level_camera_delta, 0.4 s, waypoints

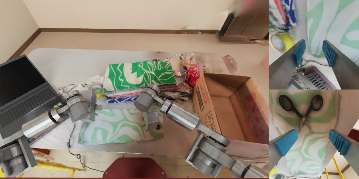R 65 682 291, -1 100 0, 18 0 -98, 71. L -227 669 358, -1 95 31, 2 31 -95, 38. Base. Head 0 53. Camera 755, 0 79 61, 100 0 0

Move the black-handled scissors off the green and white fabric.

R499500499500500500498 L501499500500500500499 B511502501 E500500
